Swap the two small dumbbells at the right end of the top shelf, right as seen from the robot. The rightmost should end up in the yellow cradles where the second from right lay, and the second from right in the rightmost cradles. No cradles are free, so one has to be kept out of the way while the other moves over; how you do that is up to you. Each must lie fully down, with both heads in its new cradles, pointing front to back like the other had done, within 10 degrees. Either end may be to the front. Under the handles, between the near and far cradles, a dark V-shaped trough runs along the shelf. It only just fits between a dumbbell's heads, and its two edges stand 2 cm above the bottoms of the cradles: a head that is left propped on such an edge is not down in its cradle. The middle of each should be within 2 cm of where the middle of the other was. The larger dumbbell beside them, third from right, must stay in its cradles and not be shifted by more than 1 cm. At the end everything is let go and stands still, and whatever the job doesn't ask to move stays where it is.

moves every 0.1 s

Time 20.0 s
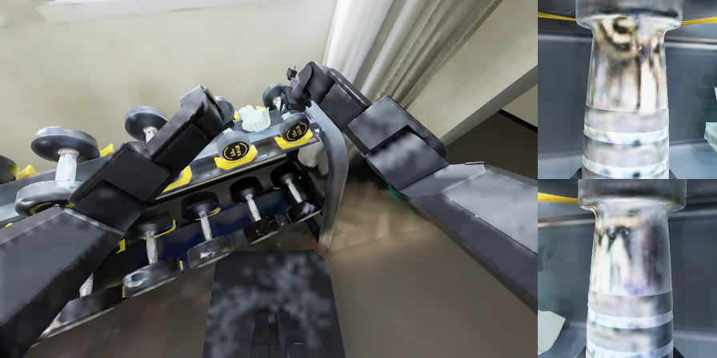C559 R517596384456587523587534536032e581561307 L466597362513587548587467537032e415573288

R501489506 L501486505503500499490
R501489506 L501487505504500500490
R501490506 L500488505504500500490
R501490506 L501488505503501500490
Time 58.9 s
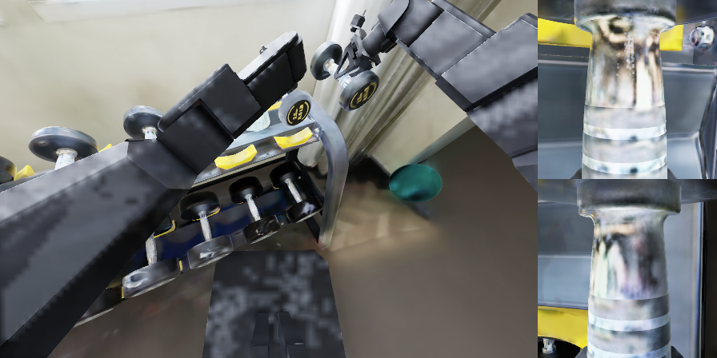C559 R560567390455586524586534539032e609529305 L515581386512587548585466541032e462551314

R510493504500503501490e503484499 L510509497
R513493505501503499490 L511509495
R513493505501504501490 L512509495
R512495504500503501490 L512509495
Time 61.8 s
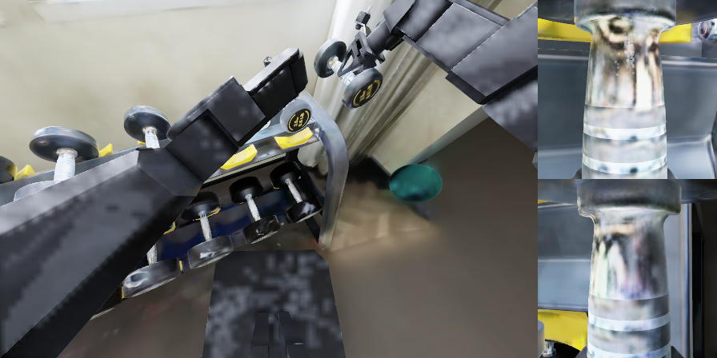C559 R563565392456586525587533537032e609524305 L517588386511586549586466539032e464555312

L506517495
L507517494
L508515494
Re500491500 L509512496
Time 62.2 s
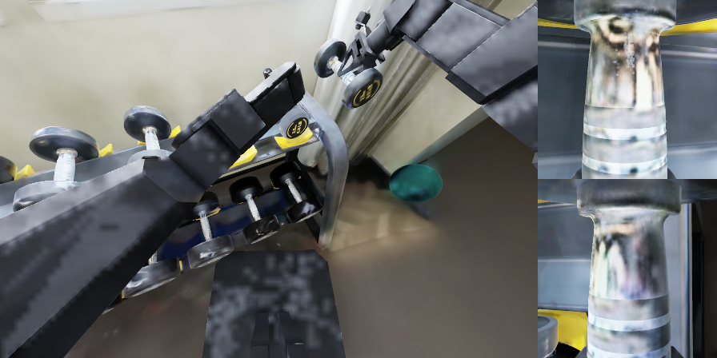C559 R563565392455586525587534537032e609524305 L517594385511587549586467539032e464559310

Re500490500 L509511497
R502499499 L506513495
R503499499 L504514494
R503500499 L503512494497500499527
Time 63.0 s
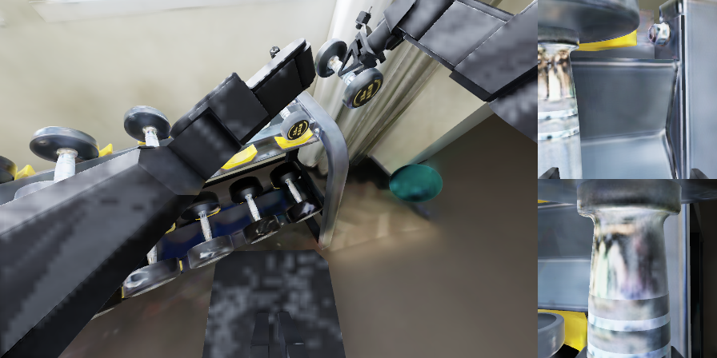C559 R563565392456586526587533537032e609522305 L522579386516581556586460532057e464553313

R498499500e499492500 L475514480490498503500
R498499500e499491501 L473511481490497503500
R501498500 L481518486491497503500
R493496499 L480520483492498502500
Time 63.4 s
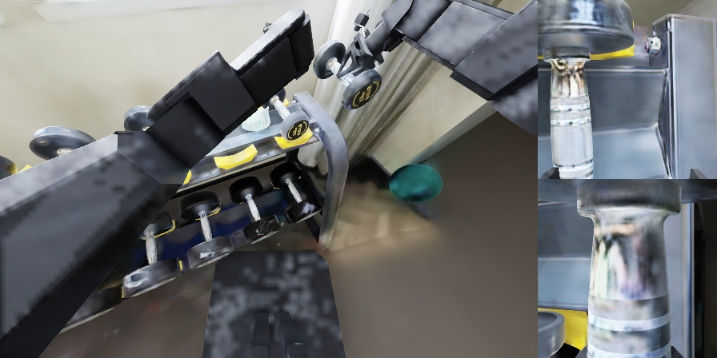C559 R562566391456586525587533537032e609520305 L518567383516580557586460532057e458546315

R486495497 L472525477490497502500
R480496495 L464518478491497502500
R484496496 L472522485491497502500
R477497495 L471528484492498502500
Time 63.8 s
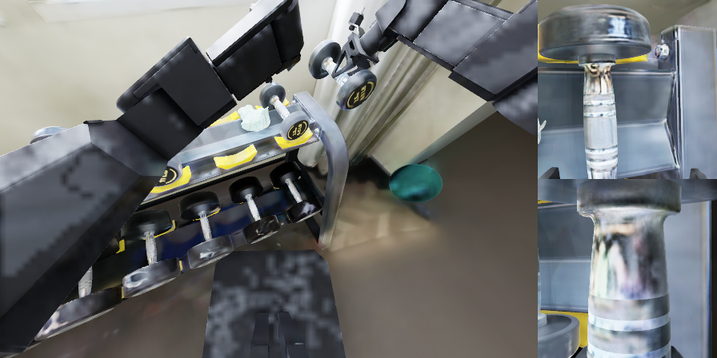C559 R558565390457586526587533536032e609520305 L510559379515579559586460532057e448542316

R468498493 L465537477490497501500
R459498490 L456536475491497500500e462524487
R464498491501496501490 L465539483490496501500e474525488
R461499491501496501490 L471546480489496500500
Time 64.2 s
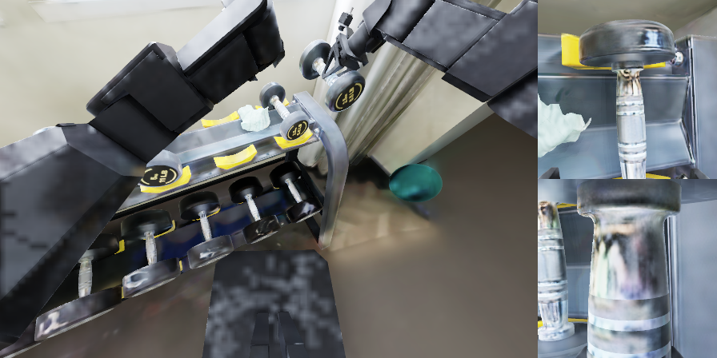C559 R548565387457586527588533535032e608521306 L499555374515576563585458531057e438543314

R461500490 L468545477489496500500
R459501489 L464546473488498498500
R468501490500497500490 L465544484489495500500
R466505491500497500490 L467545483489496500500
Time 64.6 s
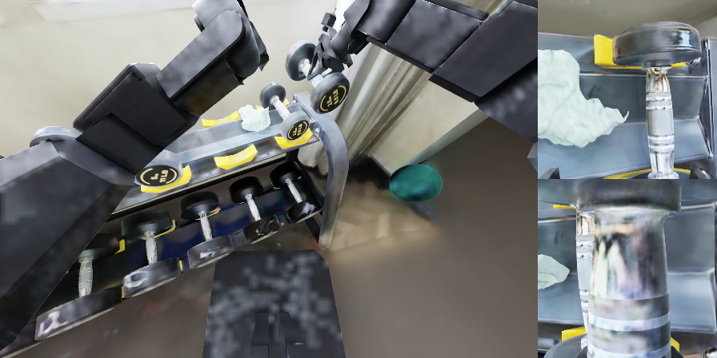C559 R536565384457586527587533536032e604521308 L490554368516575564585456530057e430548310

R479502495 L479543486489496500500
R473507493 L474547481489497500500
R482504494 L477542486488496500500
R488502495 L481535490488496501500
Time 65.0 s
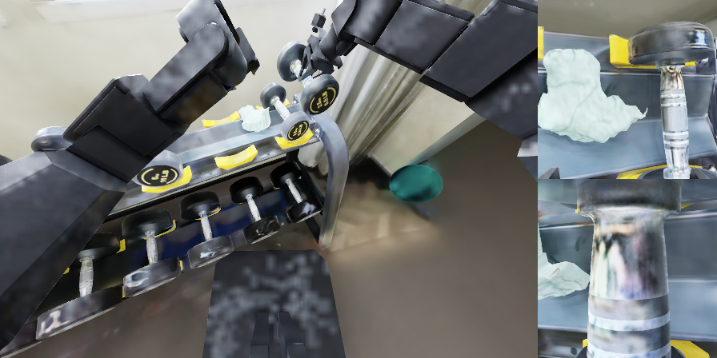C559 R529565382456586528587533536032e601521310 L485556365517574565584455529057e425550307

R479505493 L478538486488496500500
R483503494 L480536486488496500500
R483502493498498500490e491506504 L480536488488496500500
R474503491e487508506 L475535486489496500500
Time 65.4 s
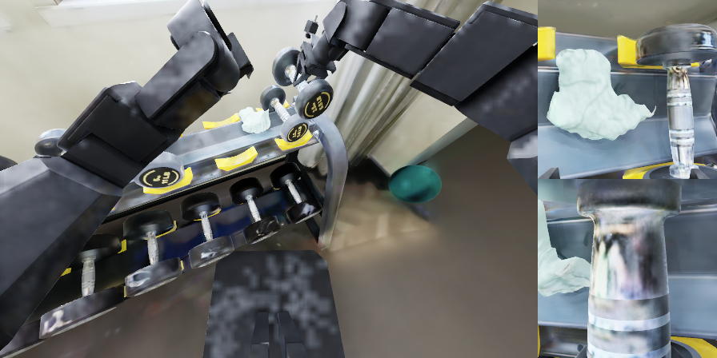C559 R525568381458587527588532536032e598523311 L482557363518573566584454529057e421553305

R477500495 L477534486489496500500
R468501491499498502490 L469538482489496500500
R461501487 L466538478488496500500
R466500490500498502490 L469534482489496500500
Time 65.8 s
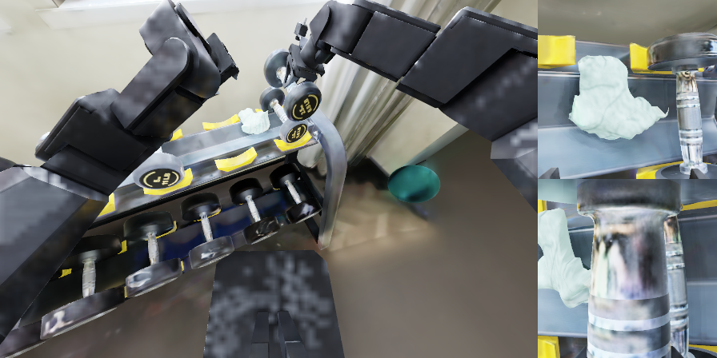C559 R517568379457586527588533534032e593525313 L473556358517571568583452529057e414554300

R462501487500496501490 L468536481489496500500
R461502486 L467534479489497499500
R457504487e473513509 L461536475489497499500
R467504489e479513506 L467538481489496500500
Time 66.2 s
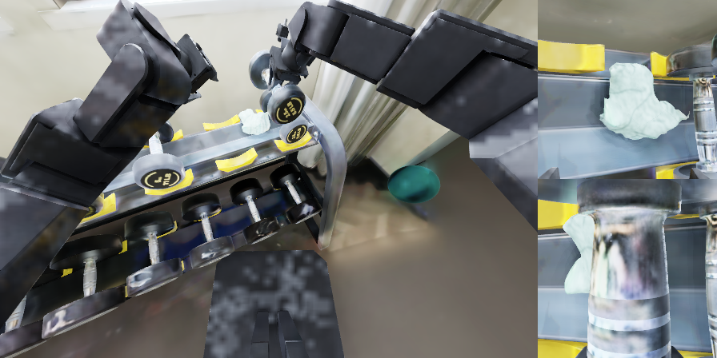C559 R505568376458586527588531536032e586526316 L462555353517569570582450529057e404555293

R465505488498498503490 L471537481489496499500
R463505487 L469536479489497499500e473509470
R457504487 L461536475489497499500e467507463
R466503489 L465532482490495501500
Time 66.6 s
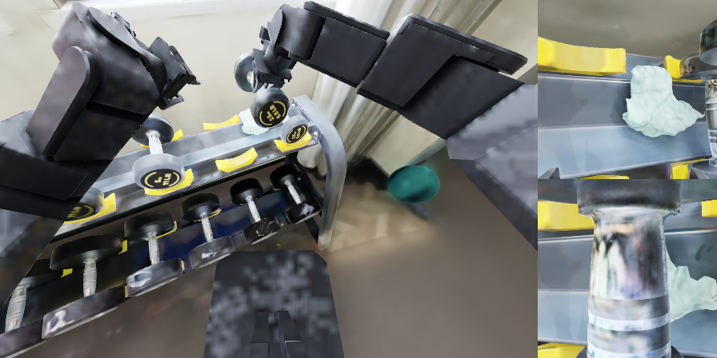C559 R493568372456586526587533536032e578528318 L453553348518567572581449528057e396556284

R466504489 L471533481489496499500
R465505491 L469534480489497498500
R459505489 L461534475488497498500
R468505490 L467535482488496499500e478504465
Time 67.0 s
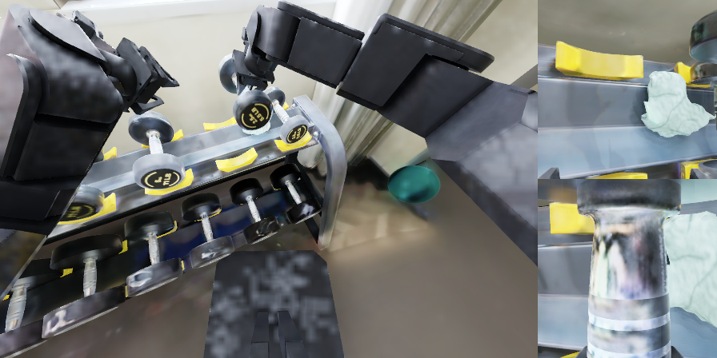C559 R481568369456586526587534536032e568528319 L444552342519566573580446527057e389558274

R467507489 L471532482489496498500e479502466
R465510490 L466529480490496499500
R460513489e463514500 L459530477490496499500
R464525488e468521498 L466533480488496498500
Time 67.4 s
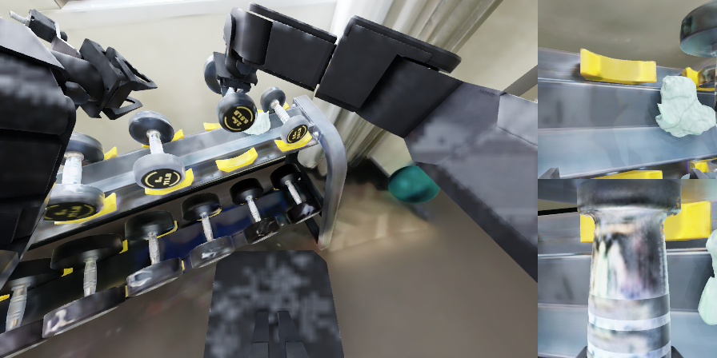C559 R470569367456585528587532537032e559530320 L434551337519563575579445526057e383558263

R471534487497499501490 L474533484488496498500
R480537490 L481532488488497498500
R490527495 L485534490487498498500e490496480
R495522497 L489535492486498499500e491494485
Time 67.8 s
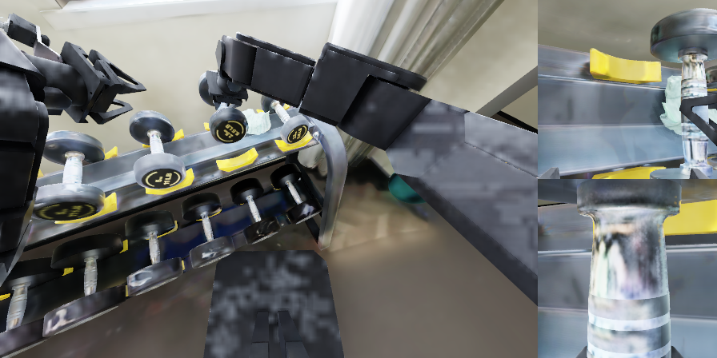C559 R465578365456586526587534535032e553536319 L430550335520562576578443526057e381559257

R494520496 L487533493487497501500
R493522493 L493534494487498499500
R493523491 L494535494487498498500
R493521491 L494535494487498498500
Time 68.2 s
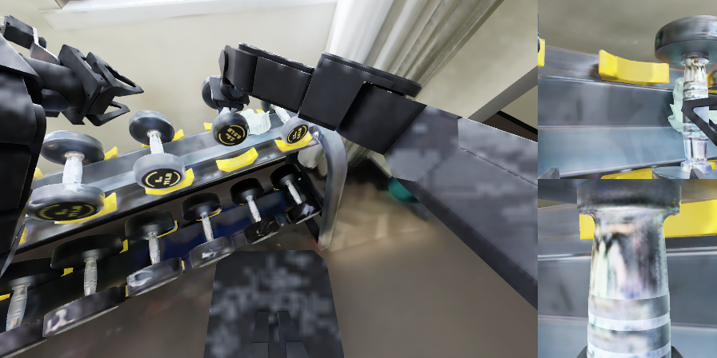C559 R465582366456586527587534535032e553538319 L429553334519564574579445528057e380558255

R492518491 L494528496489498499500e496497493
R491516491 L493516500493498500500e496494497
R491516491 L493506501497498501500
R491516490 L497503500
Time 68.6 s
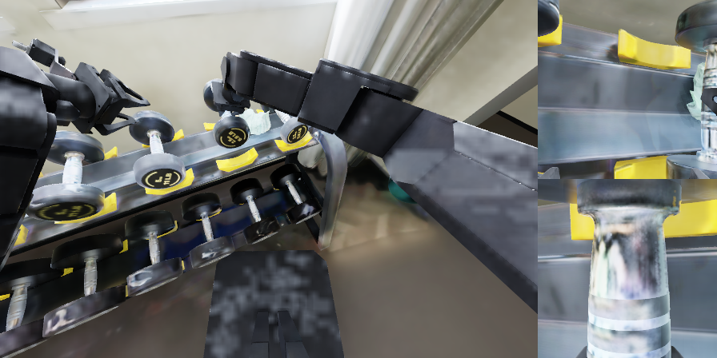C559 R466585366456586527587534535032e553540318 L428558333519570569578447532057e379558254

R491514490
R490511489
R490509489
R490508489 L500498500
R490508489 L500497500
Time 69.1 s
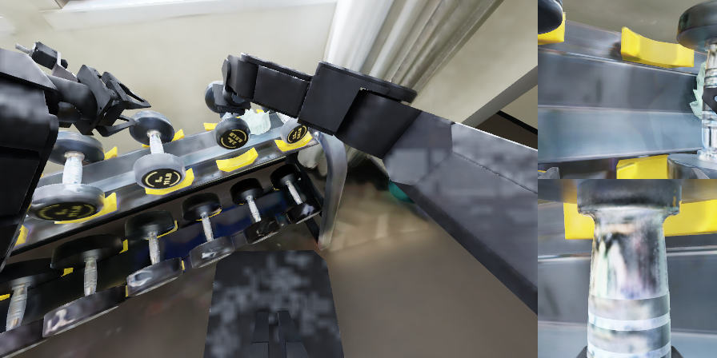C559 R466586366456586527588534534032e553540318 L428559333519570569578447533057e379558254

R490508489500497500490 L500497500
R490506489499497500490 L500497500
R491502491 L500497500
R493497496 L500497500
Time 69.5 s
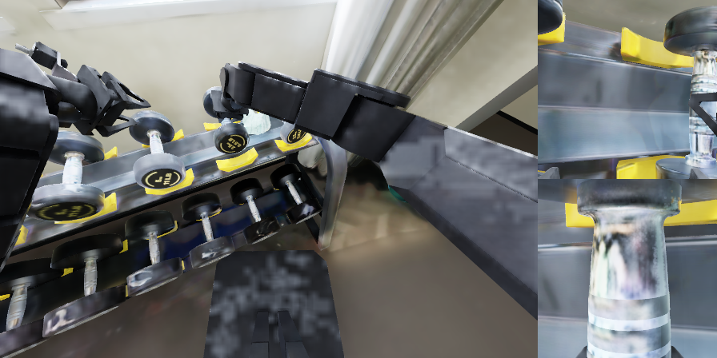C559 R464589364456586525587534536032e552542318 L428559333518570569578447533057e379558254

R497495499 L500497500
R498495499 L500497500
R499495500 L500497500
R498496499 L500497500
R498495499 L500497500
R498496499 L500498500
R498496499
R499496500 L500498500
R499496500 L500497500
R499496500 L500497500
R499496500 L500498500
R499496500 L500498500
R500496500 L500497500
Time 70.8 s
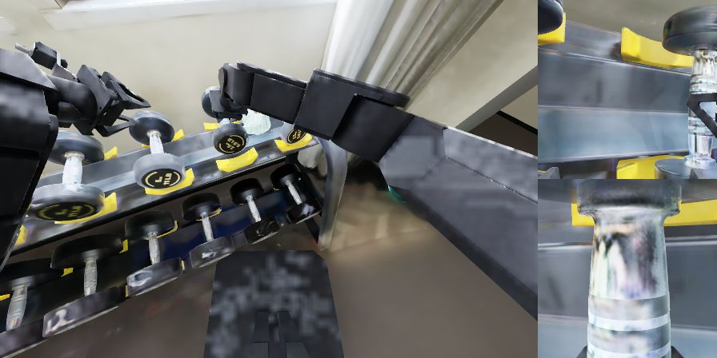C559 R463589363456586525587534537032e552542318 L428559333518570569578447533057e379558254

R500497500 L500498500
R500497501 L500498500
R501497501 L500498500
R501497501 L500498500
R501497501 L500497500
R501497501 L500498500
R502502501 L500497500
R503507500 L500498500
R504512500 L500498500
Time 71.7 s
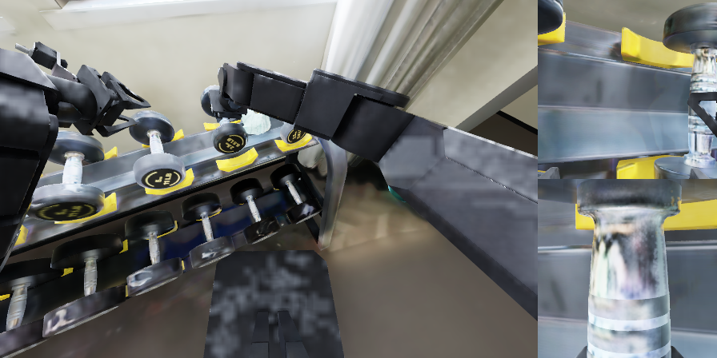C559 R463589364455585527586534538032e552543317 L428559333518570569578447533057e379558254

R505518498 L500498500
R507523496 L500498500
R509524496 L500498500
R510524496 L500498500
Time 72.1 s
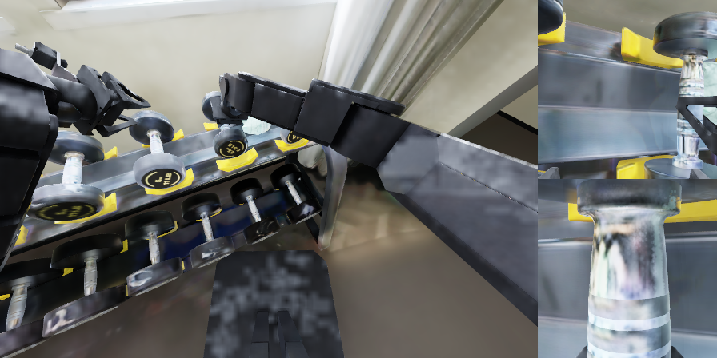C559 R463593363454585526586535537032e552546317 L428559333518570569578447533057e379558254

R509523496 L500498500
R507524495 L500498500
R504524495 L500498500
R505522496 L500498500
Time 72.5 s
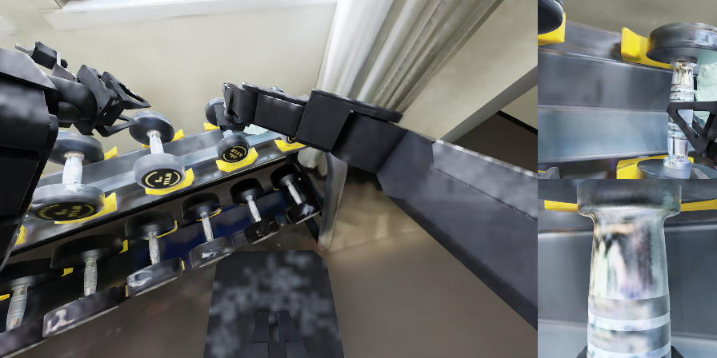C559 R464599362454585526586535538032e553549316 L428559333518570569578447533057e379558254

R507520497 L500498500
R506515497498500498527 L500498500
R506514497498501498527 L500498500
R510502497497501497525 L500498500
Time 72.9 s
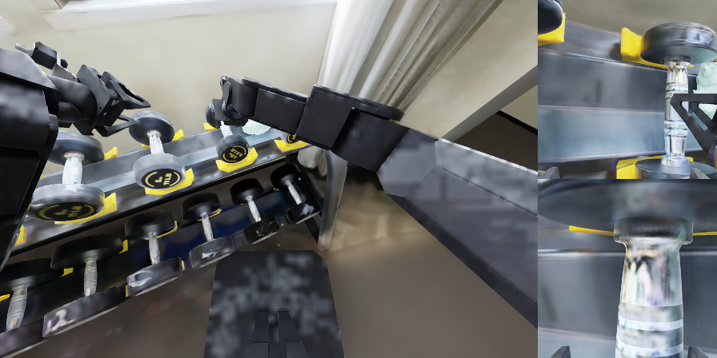C559 R462592364451582530584536540054e553547316 L428559333518570569578447533057e379558254

R518508492494501494506
R528506492493503494500
R535499494492504494500
R544495498493504493500
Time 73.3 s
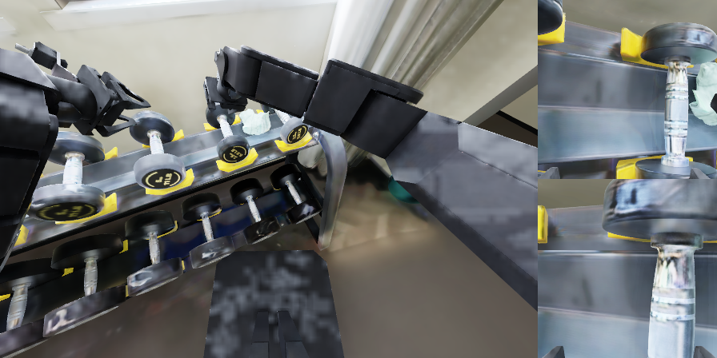C559 R464576363451581530584535542057e557539318 L428559333518570569578447533057e379558254

R545495498494504493500
R550503497495505493500
R554508497496505493500
R556516498496505493500
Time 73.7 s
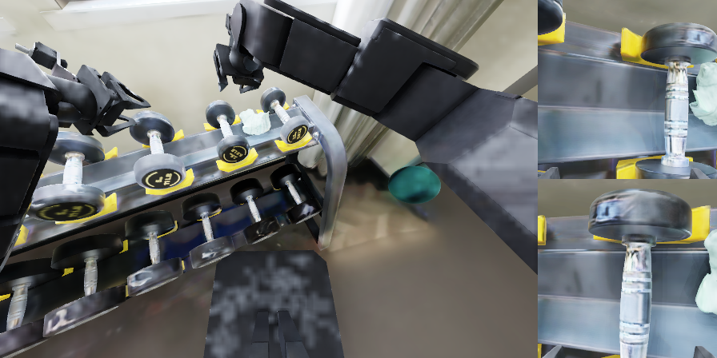C559 R477560363453581535585531542057e569530319 L428559333518570569578447533057e379558254

R554520499496505493500e537507493
R548526499496505493500e531510493
R546527499496505494500
R547528499495505493500
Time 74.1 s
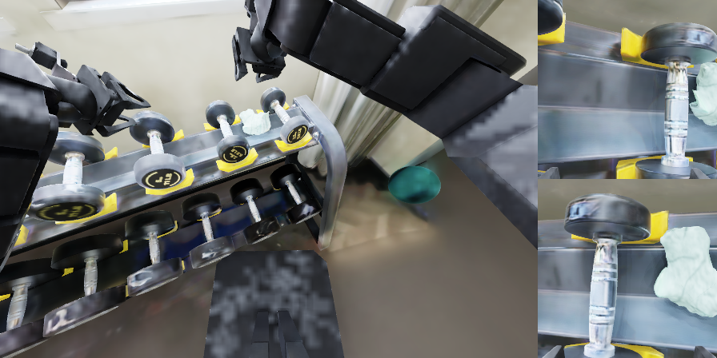C559 R489554362454579541586528544057e580528317 L428559333518570569578447533057e379558254

R547526501495506492500
R536532502493506493500
R532535501493505494500
R532537501492505494500
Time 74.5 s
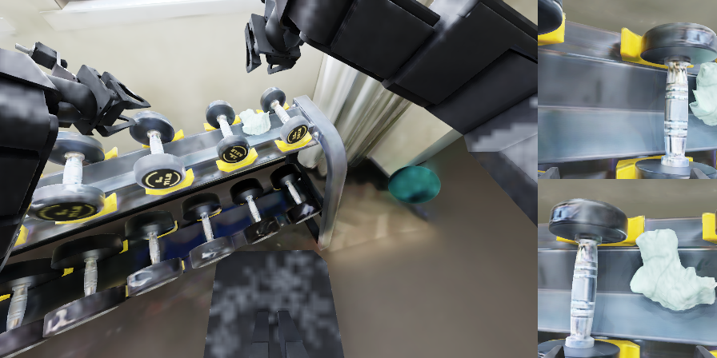C559 R496549362456578544587525544057e586524316 L428559333518570569578447533057e379558254

R535536502493506494500
R532535503493506494500
R528537501492505494500
R527537503491506494500
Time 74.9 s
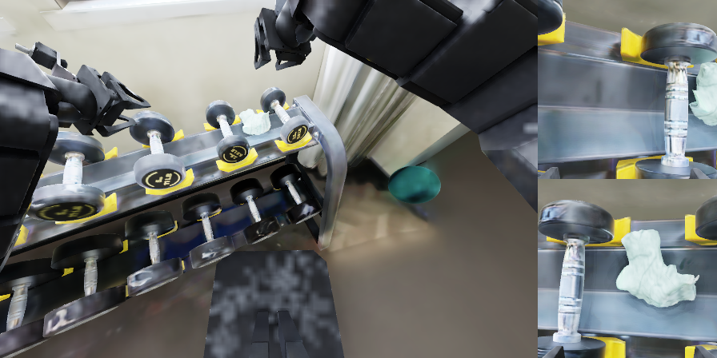C559 R501547362457577546587523544057e590523314 L428559333518570569578447533057e379558254

R527538503491506494500
R526538503492506495500e510515495
R527539503492506495500e511516495
R524542502490505495500
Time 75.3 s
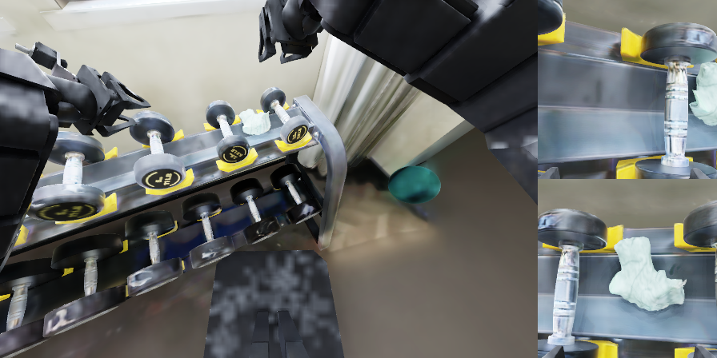C559 R504544363457576549587521544057e592522314 L428559333518570569578447533057e379558254

R522545502489505494500
R520547502489506495500
R520547502489506495500
R519547502489505495500
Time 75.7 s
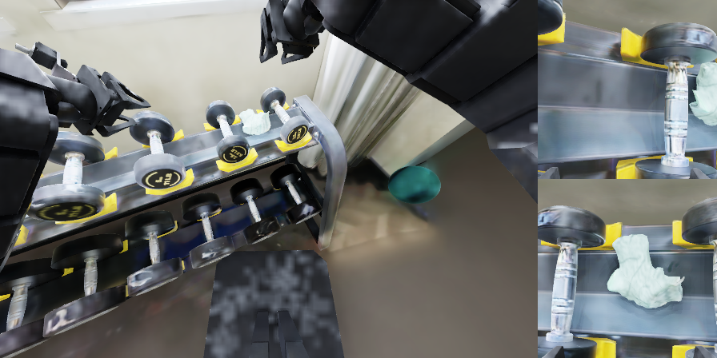C559 R504544363458576549588521543057e593523313 L428559333518570569578447533057e379558254

R519547502489505495500
R516538501491504496500
R510526501494503497500
R505510501498502499500
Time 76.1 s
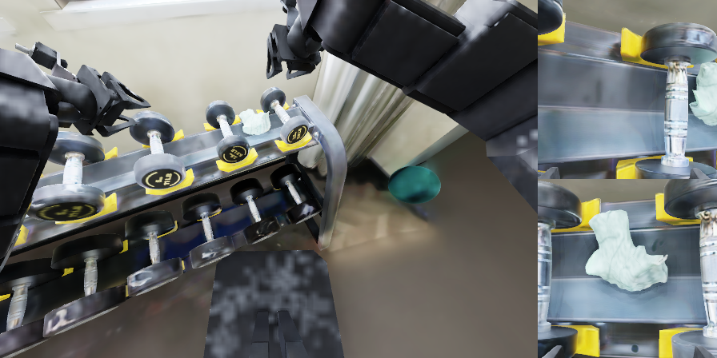C559 R508553363462581545590520539057e594525313 L428559333518570569578447533057e379558254

R502504501
R501503500
R501502500
hold
